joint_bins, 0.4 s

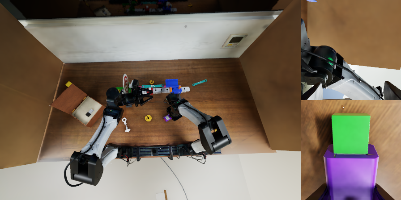R joints 24 95 50 -44 -1 86, 241 -137 30, -1 3 -100, -87 -50 -1, 38. L joints -15 73 45 28 66 -96, 284 19 330, 17 -99 0, 13 2 99, 54. Camera 40 22 909, 35 0 -94, -3 -100 -1

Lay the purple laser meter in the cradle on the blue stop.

129 128 129 128 129 129 191 128 128 128 128 128 128 152
